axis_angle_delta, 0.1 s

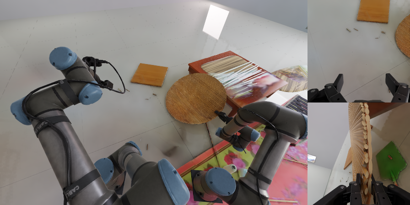R 539 -483 162, 80 55 -25, 6 -49 -87, 20. L 375 348 549, 48 0 -88, 0 -100 0, 88. Camera -106 35 1035, 63 3 -77, 7 -100 1

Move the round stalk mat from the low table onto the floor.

right position: -2.3 3.0 4.2; rotation: 0.38 -0.48 0.79 0.1; gripper: 0.0
